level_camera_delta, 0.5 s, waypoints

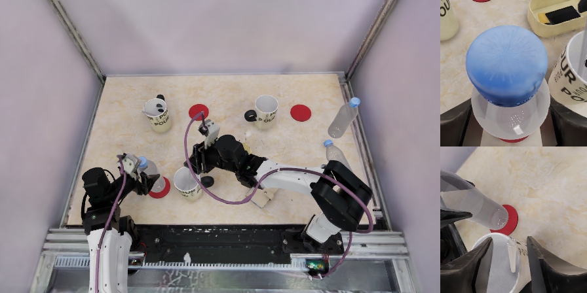R -126 799 387, -84 33 43, 54 47 70, 38. L -264 825 360, 57 29 77, 81 -1 -59, 53. Camera 966, -3 88 48, 100 4 0

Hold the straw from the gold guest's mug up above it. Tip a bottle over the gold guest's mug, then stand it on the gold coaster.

R500501500499500500499 L499512501502500500488
